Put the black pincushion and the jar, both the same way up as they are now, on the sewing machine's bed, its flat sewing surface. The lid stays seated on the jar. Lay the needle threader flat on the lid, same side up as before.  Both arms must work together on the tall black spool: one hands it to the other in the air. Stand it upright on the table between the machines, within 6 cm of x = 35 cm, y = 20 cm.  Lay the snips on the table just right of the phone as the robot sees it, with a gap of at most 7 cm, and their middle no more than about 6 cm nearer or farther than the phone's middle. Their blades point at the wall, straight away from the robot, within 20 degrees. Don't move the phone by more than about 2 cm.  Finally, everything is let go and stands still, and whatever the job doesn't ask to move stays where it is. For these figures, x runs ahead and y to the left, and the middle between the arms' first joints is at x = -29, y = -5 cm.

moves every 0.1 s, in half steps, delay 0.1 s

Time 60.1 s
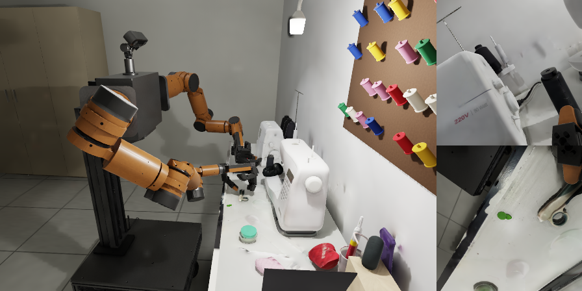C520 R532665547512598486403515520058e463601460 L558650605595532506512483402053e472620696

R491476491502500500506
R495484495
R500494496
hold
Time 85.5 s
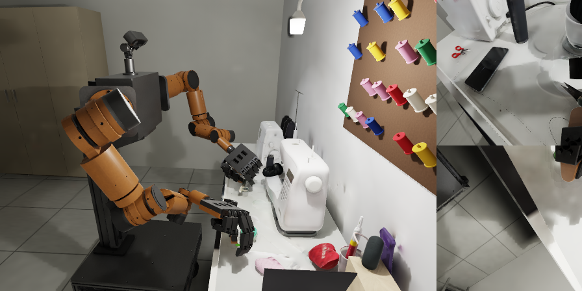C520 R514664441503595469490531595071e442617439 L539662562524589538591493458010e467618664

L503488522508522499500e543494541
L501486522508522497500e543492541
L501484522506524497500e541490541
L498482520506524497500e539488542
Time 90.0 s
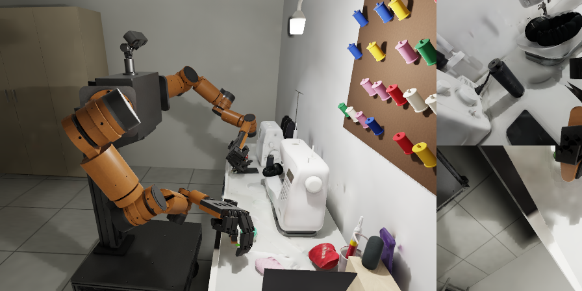C520 R514664441503595469490531595071e442617439 L541656592567574496494500400010e505594691

L510524497
L508518499
L506518499
L508524499
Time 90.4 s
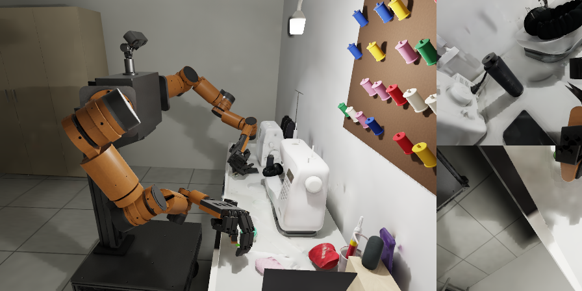C520 R514664441503595469490531595071e442617439 L543661591567574496494500400010e505594687

L504514500
L500508498
L500510498
L500510500
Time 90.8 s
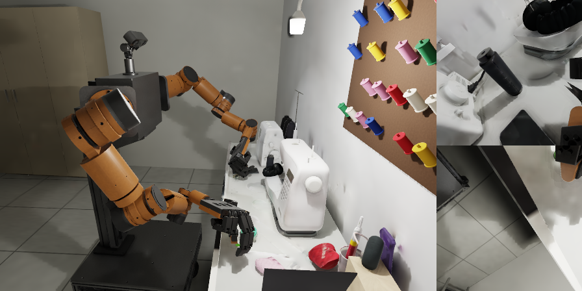C520 R514664441503595469490531595071e442617439 L544664591567574496494500400010e504595685

L500510500
L500512500
L500512500
L500512500500500500505
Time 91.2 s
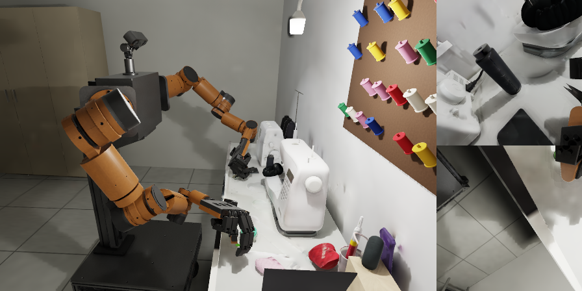C520 R514664441503595469490531595071e442617439 L544666591567574496494500400010e504596684

L500512500500500500505
L498510500
L498510500
L500512500
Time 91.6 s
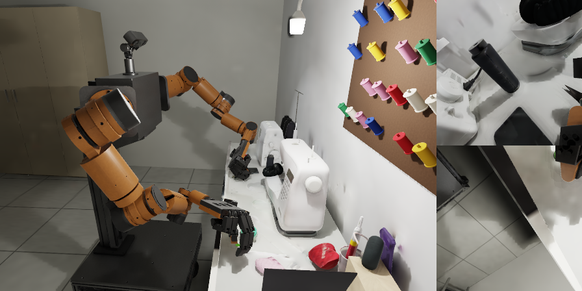C520 R514664441503595469490531595071e442617439 L544668591567574496494500400015e503596683

L500512500
L500506500500500500508
L500502500500500500508
hold
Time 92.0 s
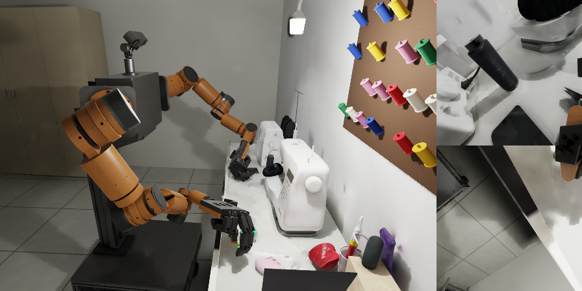C520 R514664441503595469490531595071e442617439 L544670591567574496494500400022e503597682

hold
hold
hold
hold
L500500500500500500507
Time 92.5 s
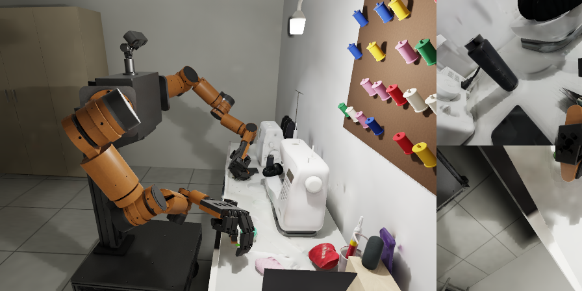C520 R514664441503595469490531595071e442617439 L544670591567574496494500400022e503597682

L500498500500500500507
L500498502500500500509
L500496504500500500507
L500496504500500500509
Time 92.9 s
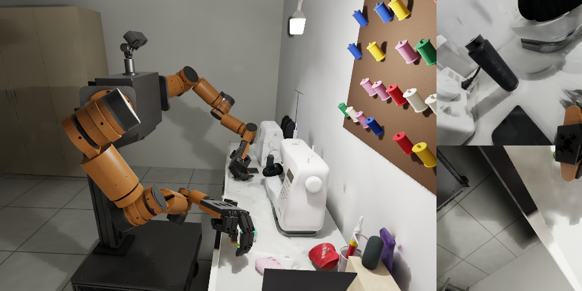C520 R514664441503595469490531595071e442617439 L544670591567574496494500400036e503597683

L500496504500500500507
L497484504
L494474503
L494474503
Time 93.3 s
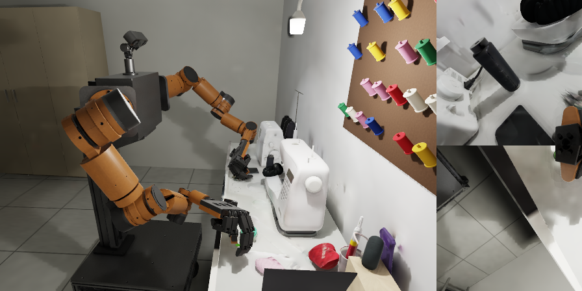C520 R514664441503595469490531595071e442617439 L544667592567575496494500400044e503596685

L494474503
L494478503
L491480505
L487478508
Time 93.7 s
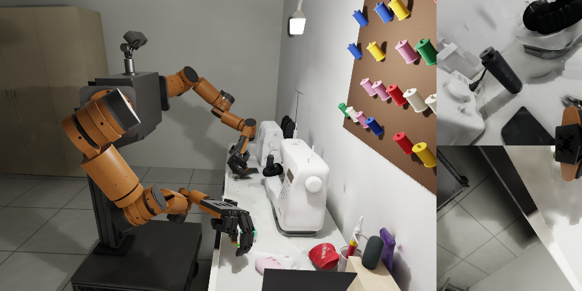C520 R514664441503595469490531595071e442617439 L542662593567574496494500400044e504595689

L487478508
L491482507
L497492504
hold
